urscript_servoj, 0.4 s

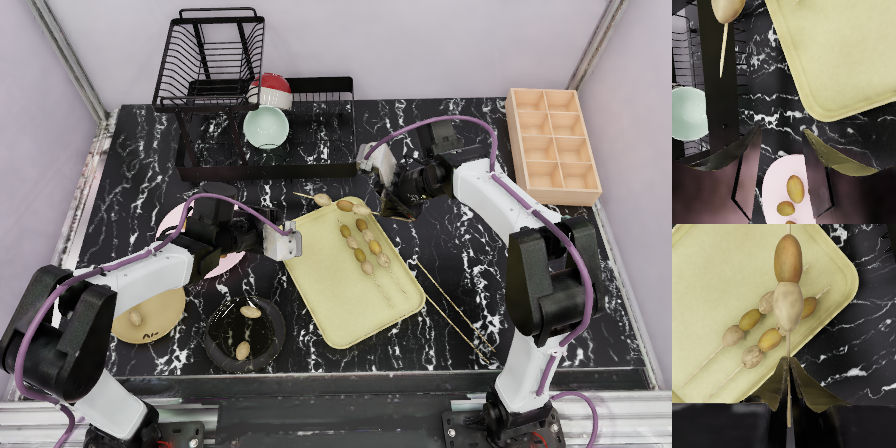R joints 13 105 79 -37 -36 -51, 388 -130 129, 22 66 -71, 95 -30 3, 2. L joints -25 94 49 7 21 71, 385 93 107, 52 -64 -57, -73 1 -68, 33. Camera -151 -25 956, 53 -1 -85, -4 -100 -1
servoj([0.2284, 1.8329, 1.3859, -0.6490, -0.6308, -0.8840]) # right
rq_move(250) # right
servoj([-0.4450, 1.6437, 0.8509, 0.1268, 0.3693, 1.2430]) # left
rq_move(158) # left

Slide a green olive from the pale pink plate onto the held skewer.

servoj([0.2179, 1.8234, 1.3630, -0.6355, -0.6653, -0.8760]) # right
rq_move(255) # right
servoj([-0.1020, 1.7742, 1.1477, -0.3914, 0.4939, 1.0158]) # left
